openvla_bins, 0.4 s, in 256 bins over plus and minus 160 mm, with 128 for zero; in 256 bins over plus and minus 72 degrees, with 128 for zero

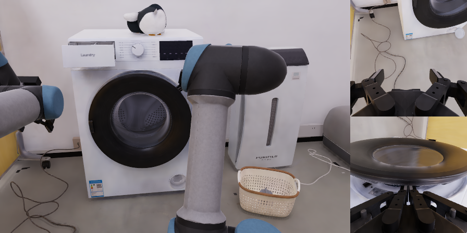R 17 -126 1254, -73 47 51, -67 -66 -34, 1. L -439 39 871, 1 61 79, 100 2 -3, 85. Camera 991, 0 -92 -38

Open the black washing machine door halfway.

125 151 72 128 135 131 1 128 128 128 128 128 128 255
